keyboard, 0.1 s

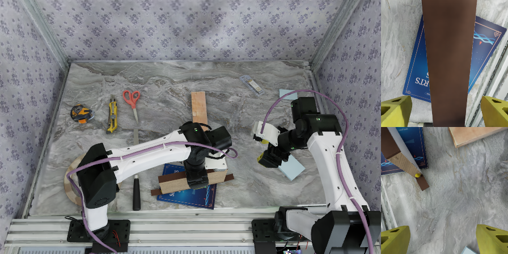R 228 780 357, -47 87 15, 31 1 95, 60. L 15 837 303, 1 100 1, 20 0 -98, 60. Camera 971, 0 87 49, 100 0 0

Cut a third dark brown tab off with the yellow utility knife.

L> r9
